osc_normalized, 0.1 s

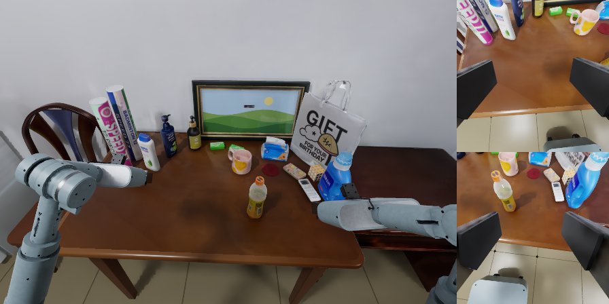R 596 -264 337, 64 6 -77, 9 -100 0, 73. L 695 275 336, 66 -5 -75, -8 -100 -1, 88. Base. Head 0 40. Camera 257 0 802, 77 0 -64, 1 -100 1

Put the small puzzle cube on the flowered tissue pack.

[0.000, 0.000, 0.000, 0.000, 0.000, 0.000, -0.65, 0.000, 0.000, 0.000, 0.000, 0.000, 0.000, -0.99, 0.031, -0.004, 0.000, 0.000, 0.000]
